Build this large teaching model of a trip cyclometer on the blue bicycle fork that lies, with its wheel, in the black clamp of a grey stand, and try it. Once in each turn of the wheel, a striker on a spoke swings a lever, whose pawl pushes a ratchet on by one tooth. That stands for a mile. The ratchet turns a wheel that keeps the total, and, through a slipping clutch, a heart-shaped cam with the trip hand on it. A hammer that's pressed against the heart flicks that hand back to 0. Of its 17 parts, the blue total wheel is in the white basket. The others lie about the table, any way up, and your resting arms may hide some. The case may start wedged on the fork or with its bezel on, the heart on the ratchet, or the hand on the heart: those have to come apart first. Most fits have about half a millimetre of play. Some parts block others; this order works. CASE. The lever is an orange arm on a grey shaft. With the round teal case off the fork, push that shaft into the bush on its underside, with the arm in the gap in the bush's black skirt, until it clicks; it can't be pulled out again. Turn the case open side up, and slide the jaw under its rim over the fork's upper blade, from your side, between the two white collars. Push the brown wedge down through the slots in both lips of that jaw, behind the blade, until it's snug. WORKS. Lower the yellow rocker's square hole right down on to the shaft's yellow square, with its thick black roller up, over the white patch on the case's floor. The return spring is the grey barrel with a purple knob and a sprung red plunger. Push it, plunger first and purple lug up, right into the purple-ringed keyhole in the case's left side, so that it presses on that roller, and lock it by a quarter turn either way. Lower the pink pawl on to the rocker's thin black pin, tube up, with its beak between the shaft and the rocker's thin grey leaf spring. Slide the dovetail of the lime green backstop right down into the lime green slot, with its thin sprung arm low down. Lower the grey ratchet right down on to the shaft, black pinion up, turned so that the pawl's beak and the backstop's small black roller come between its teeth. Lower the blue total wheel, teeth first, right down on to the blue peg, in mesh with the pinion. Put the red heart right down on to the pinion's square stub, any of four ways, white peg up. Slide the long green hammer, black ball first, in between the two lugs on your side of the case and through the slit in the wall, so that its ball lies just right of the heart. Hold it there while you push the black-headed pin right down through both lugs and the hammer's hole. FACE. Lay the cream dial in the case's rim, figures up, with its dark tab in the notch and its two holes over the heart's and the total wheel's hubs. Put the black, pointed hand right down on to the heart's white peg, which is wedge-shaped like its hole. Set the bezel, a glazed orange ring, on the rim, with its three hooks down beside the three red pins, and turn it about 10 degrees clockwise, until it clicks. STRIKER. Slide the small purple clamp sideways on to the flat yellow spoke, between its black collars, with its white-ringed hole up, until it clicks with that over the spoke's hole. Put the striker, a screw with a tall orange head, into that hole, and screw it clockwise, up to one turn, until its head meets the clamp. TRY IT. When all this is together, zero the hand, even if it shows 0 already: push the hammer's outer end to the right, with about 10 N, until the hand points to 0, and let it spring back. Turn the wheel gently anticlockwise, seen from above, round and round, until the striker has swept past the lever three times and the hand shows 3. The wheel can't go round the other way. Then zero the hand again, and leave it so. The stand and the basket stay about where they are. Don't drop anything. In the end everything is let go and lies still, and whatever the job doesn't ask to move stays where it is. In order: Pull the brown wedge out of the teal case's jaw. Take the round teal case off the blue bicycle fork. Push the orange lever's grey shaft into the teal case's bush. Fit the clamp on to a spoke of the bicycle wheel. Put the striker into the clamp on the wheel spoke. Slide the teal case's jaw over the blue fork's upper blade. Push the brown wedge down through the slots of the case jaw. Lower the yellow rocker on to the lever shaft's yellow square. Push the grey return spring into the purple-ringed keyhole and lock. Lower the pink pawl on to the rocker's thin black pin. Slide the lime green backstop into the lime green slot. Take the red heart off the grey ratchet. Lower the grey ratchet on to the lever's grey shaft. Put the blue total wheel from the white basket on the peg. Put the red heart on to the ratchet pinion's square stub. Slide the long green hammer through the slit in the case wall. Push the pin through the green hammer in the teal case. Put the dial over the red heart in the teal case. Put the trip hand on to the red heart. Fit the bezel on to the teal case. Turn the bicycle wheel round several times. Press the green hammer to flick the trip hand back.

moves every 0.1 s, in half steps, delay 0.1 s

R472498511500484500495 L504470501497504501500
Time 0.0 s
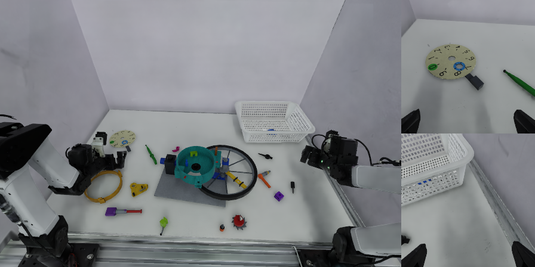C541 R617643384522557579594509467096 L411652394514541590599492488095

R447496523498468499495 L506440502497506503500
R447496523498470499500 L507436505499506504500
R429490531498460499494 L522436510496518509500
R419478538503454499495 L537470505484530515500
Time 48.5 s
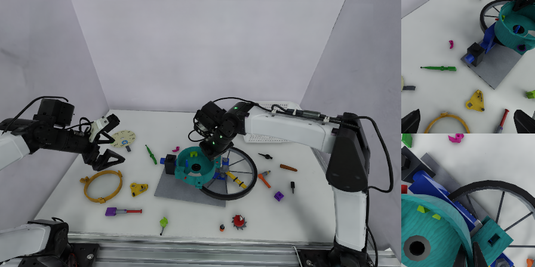C541 R510633371480592535580495560008 L435615362561568541556500417095

R476498360475486503493
R478498361473486503493
R477500363471486502493
R477500363469486503493
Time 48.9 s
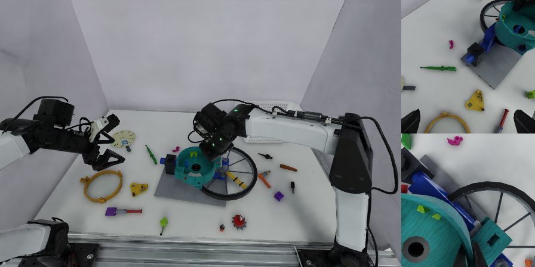C541 R510632371480590538580493559008 L435615362561568541556500417095

R477500363469486503493
R477500363469486503493
R477500363469486503493
R477500363469486503493
R477500363469486503493
R477500363469486503493
R477500363469486503493
R477500363469486503493
R477500363469486503493
R500500500500500500493
hold
R498500495
R496500488
R496500488
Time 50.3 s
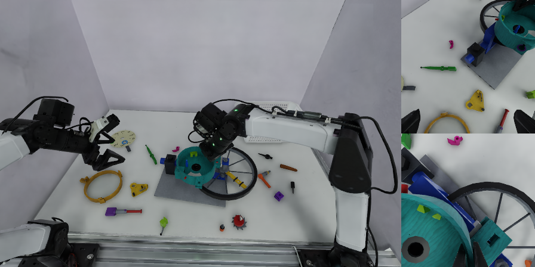C541 R510633371480591538580493560008 L435615362561568541556500417095

R496500488498500499518
R496500488498500499518
R496500488497500501516
R500498496499506504500
R503496503499508504500
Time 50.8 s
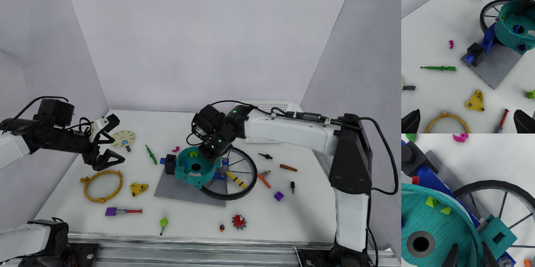C541 R509633369480591537577491563025 L435615362561568541556500417095

R503498503499508504500
R503498503499508504500
R507468488499510504500
R510440474497512503500
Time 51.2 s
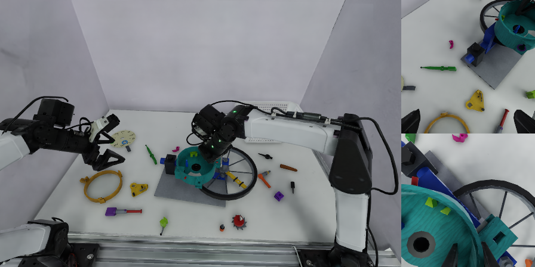C541 R509633369481591537578492562025 L435615362561568541556500417095

R509430465495524502500
R501424462497536503500
R500436460497546503506
R501454458496550500506
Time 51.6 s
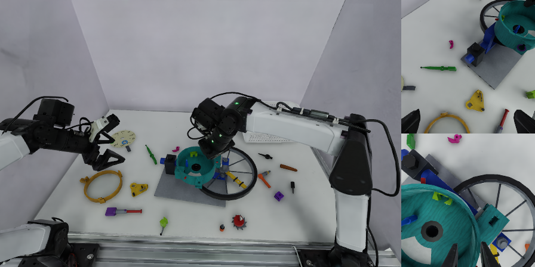C541 R509624366482592536585495553026 L435615362561568541556500417095

R515480465496556494500
R528496472497560490500
R531500475502560490500
R527496474505560491500
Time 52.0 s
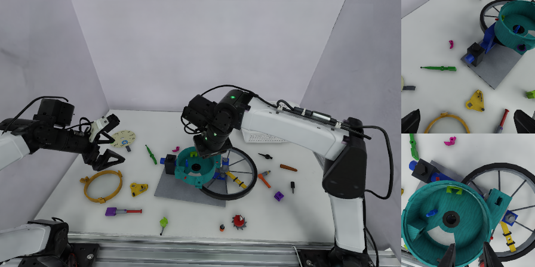C541 R507619359488592536595499532030 L435615362561568541556500417095

R524498475509560493500
R524502477509560493500
R526512478511560493500
R524516481513560494500
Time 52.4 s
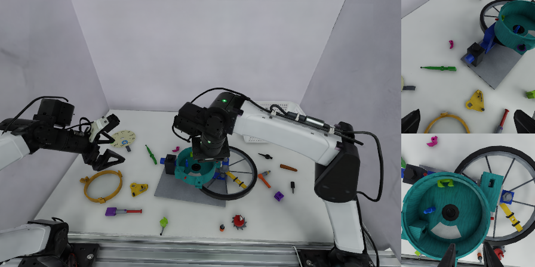C541 R506618355498592538600500507030 L435615362561568541556500417095

R525518484517556494500
R522516487519550494500
R521512491521542495500
R520506499517530496500
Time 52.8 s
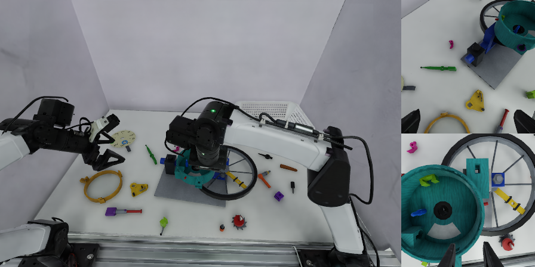C541 R507621351507591541598500483030 L435615362561568541556500417095

R521510506515524493500
R522516508514522490500
R525524507515520489500
R526530505513520488500
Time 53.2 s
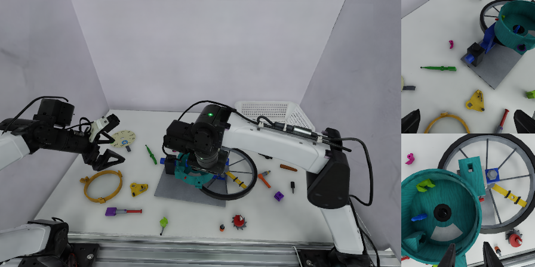C541 R507621351509590544595505470030 L435615362561568541556500417095

R523526502511514487500
R517514506511510489500
R514510509511504489500
R514510509509502488500
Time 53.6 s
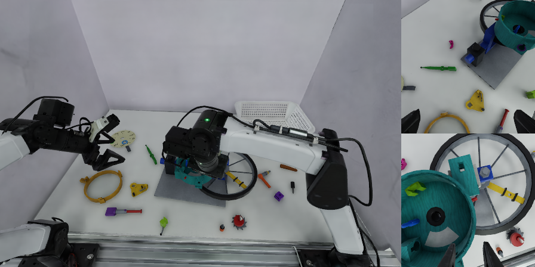C541 R509624350513589544593505464030 L435615362561568541556500417095

R514508508509500488500
R514508508509500488500
R513508505506498489500
R509506504504498491500
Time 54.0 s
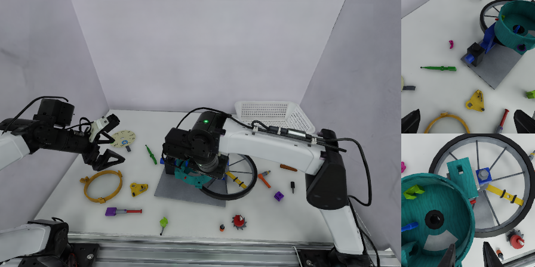C541 R509624351515587546593504463030 L435615362561568541556500417095

R506502502502498494500
hold
hold
R503498499
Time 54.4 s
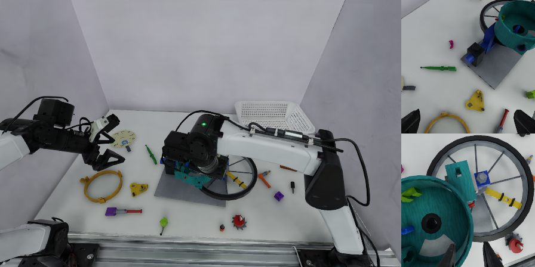C541 R510625351517586548593502463030 L435615362561568541556500417095

R503498497
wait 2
R503504503
R505508508
R506512513
R504510518499502504500
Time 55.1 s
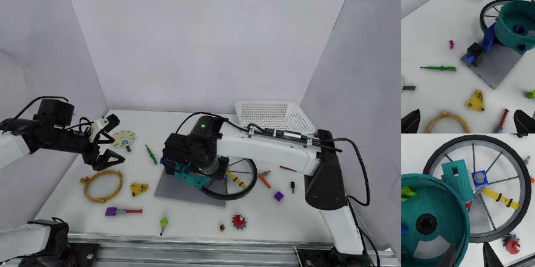C541 R512628351520586547593497464030 L435615362561568541556500417095

R497502518502502507500
R496498518501502509500
R496498518501502509500
R496496518501502509500
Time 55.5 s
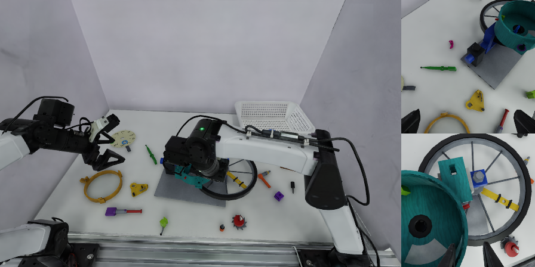C541 R512629351521586547594497465031 L435615362561568541556500417095

R498498516501504509500
R497500518501504509500
R497502518501504509500
R499502519501504509500
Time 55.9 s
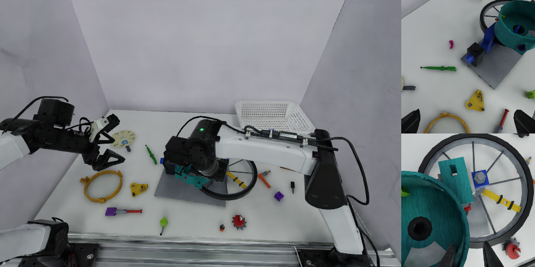C541 R512630352521586547594497465031 L435615362561568541556500417095

R500502517501504509500
R500502517501502509500
R501500515501502509500
R503500514499502508500
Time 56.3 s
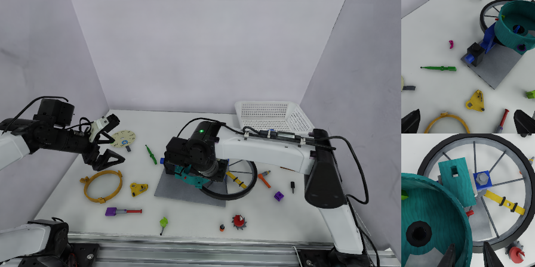C541 R512632354520585548593498465031 L435615362561568541556500417095

R504498512499502508500
R504498512497502507500
R505496508497502507500
R504494506495502507500
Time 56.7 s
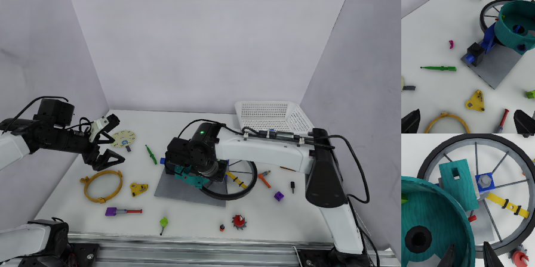C541 R512633355520585549593499464031 L435615362561568541556500417095

R504492506495502507500
R505490504495502507500
R503490503495502507500
R503490503495502507500
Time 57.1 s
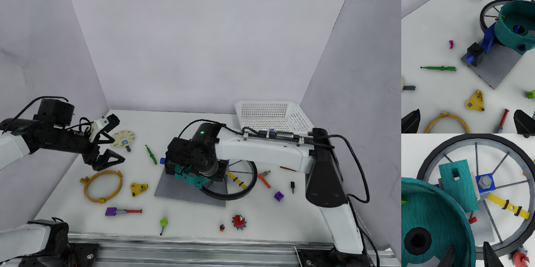C541 R512633355520585549594499465031 L435615362561568541556500417095

R503490503497502507500
R502488501498502506500
R498488499
R494490500
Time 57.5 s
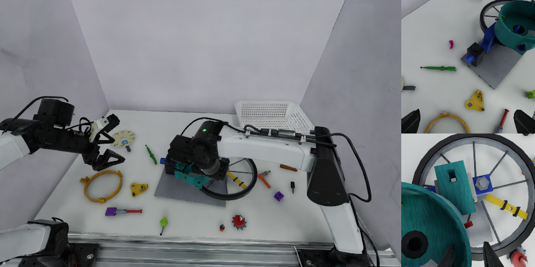C541 R513633356519586547593499464031 L435615362561568541556500417095

R496494500
R495494502
R495494502
R495494502
R495494502
R497496501
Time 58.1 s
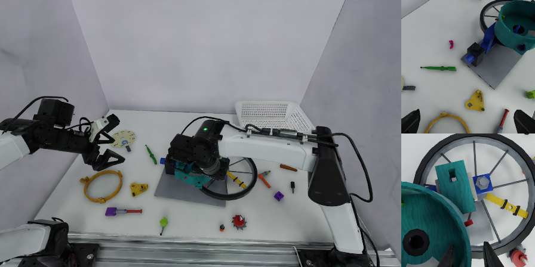C541 R512633355518587546593500464031 L435615362561568541556500417095

R497498501
hold
hold
R500502500503500499469
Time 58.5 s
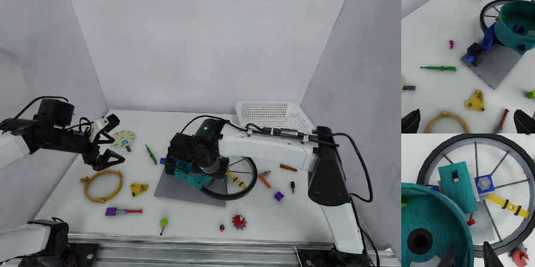C541 R512632356518587547593501464031 L435615362561568541556500417095

R503502499501500498469
R502502501501500498483
R504502500500494496490
R504502500500492494490
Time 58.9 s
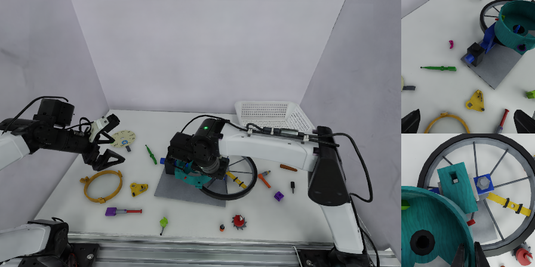C541 R512632356517587547592503460011 L435615362561568541556500417095

R503502499500492494490
R504502500500492494490
R504502501500492494490
R506502502500494494490
R506504502500494494490
R504502501500494494490
R504502501500494494490
R504502501500494494490
R504502501500494496490
R504502501500494496490
R504502501500494496490
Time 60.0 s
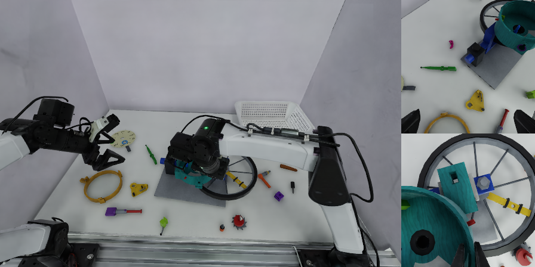C541 R512632356517587547592503461011 L435615362561568541556500417095

R504502500498496493490
R504502500498496493490
R504502500498496493490
R502502494496496494490
R502500490495496496490
R499498485493498497490
R499496480491498496490
R498496476488498498490
R498494471488498498490
R497492467488498498490
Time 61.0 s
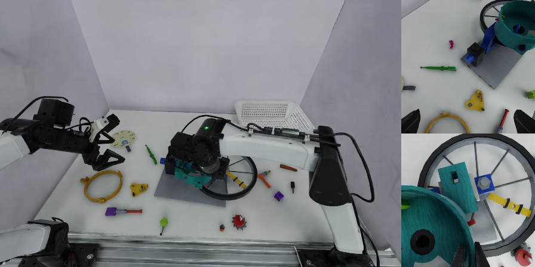C541 R512632356517587547592503461011 L435615362561568541556500417095

R496492460485498499490
R495494456485500499490
R496496449487500500490
R493496444487500500490
